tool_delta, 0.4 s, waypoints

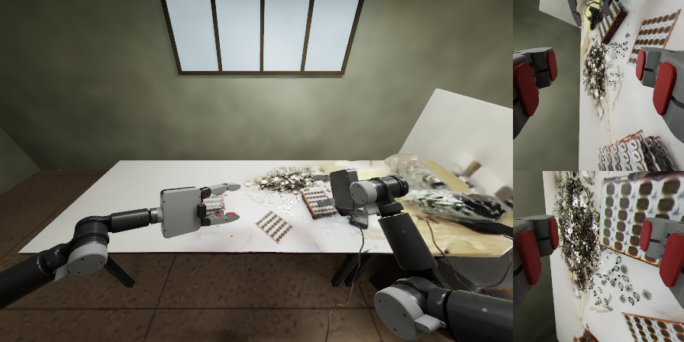R 313 605 633, -14 70 70, 11 71 -70, 105. L -81 513 474, 78 34 52, -7 88 -46, 105. Base. Camera 713, 0 61 79, 100 0 0

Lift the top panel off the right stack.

R505498508500500501501 L500500500500500500499 B500500500
